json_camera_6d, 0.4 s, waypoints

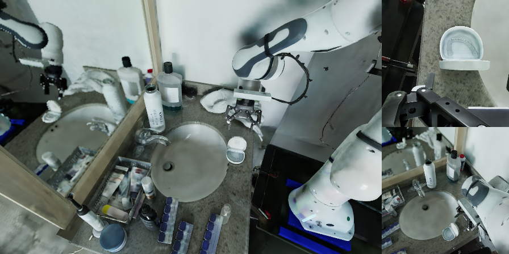R 212 18 814, -12 97 23, -98 -16 15, 87. Camera 700, 0 -68 -73
{"arm": {"position": [0.212, 0.018, 0.814], "rotation": [-0.180, 0.204, -0.962, -0.976, -0.161, 0.149], "gripper": 0.087}}

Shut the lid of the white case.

{"arm": {"position": [0.204, 0.081, 0.829], "rotation": [-0.187, 0.155, -0.970, -0.972, -0.169, 0.160], "gripper": 0.087}}
